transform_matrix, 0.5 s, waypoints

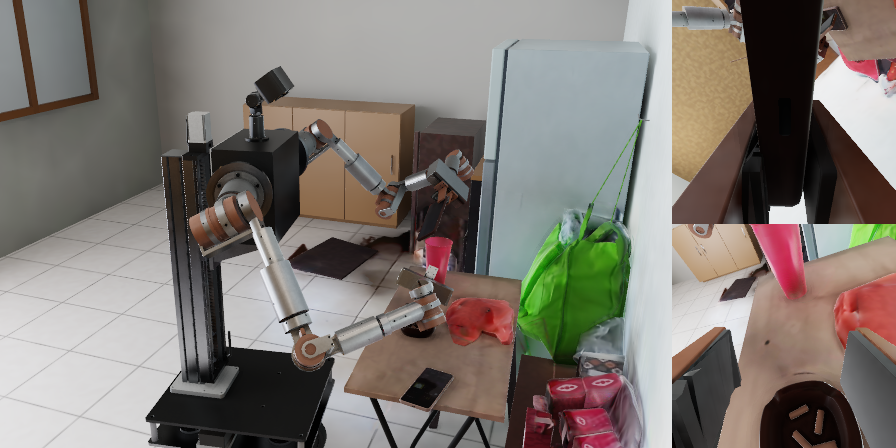R 592 -123 160, 1 93 -37, 94 -13 -31, 45. L 620 129 327, -7 -96 -26, 71 14 -69, 11. Base. Head 0 54. Camera 656 -1789 941, -18 92 -34, 98 19 0
right matrix: 0.334 0.942 0.010 0.592 0.347 -0.133 0.928 -0.123 0.876 -0.307 -0.372 0.160; gripper: 0.045
left matrix: -0.705 0.707 -0.066 0.620 0.226 0.136 -0.965 0.129 -0.673 -0.695 -0.256 0.327; gripper: 0.011
base: 0.000 0.000 0.000
head: 0.000 0.950

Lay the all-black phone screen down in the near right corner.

right matrix: 0.632 0.775 -0.023 0.568 -0.064 0.081 0.995 -0.060 0.773 -0.627 0.101 0.252; gripper: 0.044
left matrix: -0.705 0.706 -0.066 0.620 0.227 0.136 -0.964 0.129 -0.672 -0.695 -0.256 0.327; gripper: 0.000
head: 0.000 0.948
